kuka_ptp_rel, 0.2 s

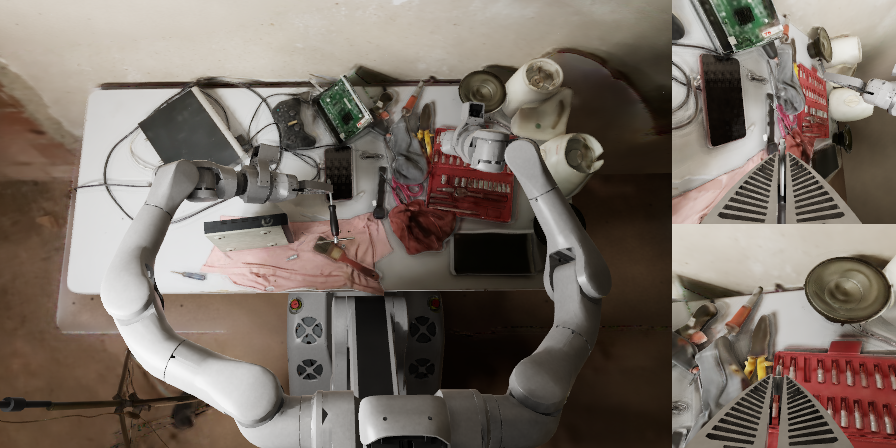R joints -16 -41 -48 -82 117 -53 -62, 685 -208 103, 48 5 -88, -8 -99 -10, 9. L joints -8 66 93 -82 -126 60 -15, 519 121 154, 14 -80 -59, -9 -60 79, 5. Camera 96 97 1406, 26 0 -97, 0 -100 0

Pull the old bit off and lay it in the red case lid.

R: PTP_REL {A1 3.09, A2 -1.45, A3 -6.33, A4 0.82, A5 1.04, A6 2.64, A7 1.62}
R: GRIP(0.0)
L: GRIP(0.0)
